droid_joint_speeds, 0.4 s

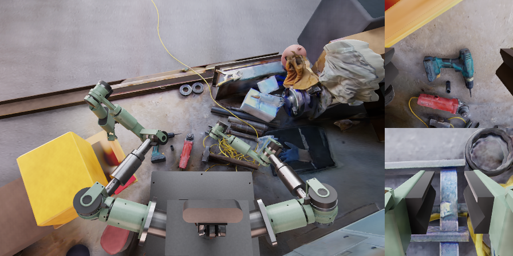R joints 146 -96 -138 -48 14 81 81, 544 -142 35, 42 -21 -89, -42 -91 2, 25. L joints 10 108 -134 -102 81 141 -31, 405 465 409, 0 3 -100, 100 2 0, 75. Camera 2 56 1491, 36 0 -93, 1 -100 1

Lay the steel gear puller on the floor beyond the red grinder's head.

[0.00, 0.00, -0.01, 0.00, 0.00, -0.01, -0.01, 1.00, 0.00, 0.00, 0.00, 0.00, 0.00, 0.00, 0.00, 0.00]
